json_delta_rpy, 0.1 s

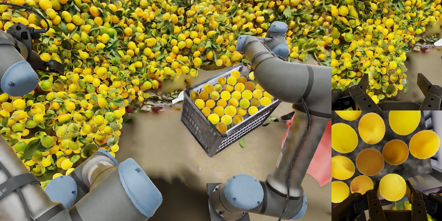R 670 -584 300, -1 0 -100, 96 28 -1, 48. L 378 377 601, 47 -2 -88, 0 -100 2, 87. Camera -154 -26 1125, 57 -3 -82, -2 -100 2

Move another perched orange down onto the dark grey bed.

{"right": {"position": {"x": 0.1, "y": -0.1, "z": -5.7}, "grip": 0.34}}
